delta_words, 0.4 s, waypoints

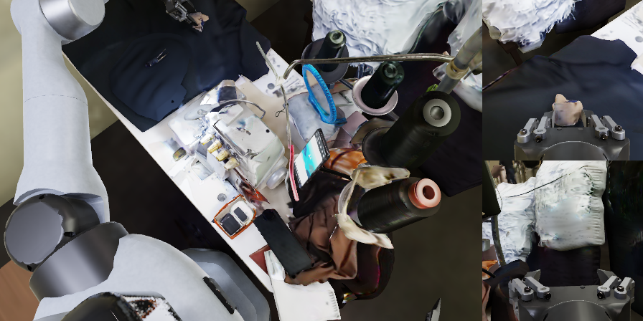R 407 733 -43, 49 29 82, 86 3 -52, 90. L -137 891 760, 51 86 5, 8 0 -100, 41. Camera 973, 0 94 33, 100 0 0

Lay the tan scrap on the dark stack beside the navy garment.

L down 16 away 1 tipaway 0 close 41
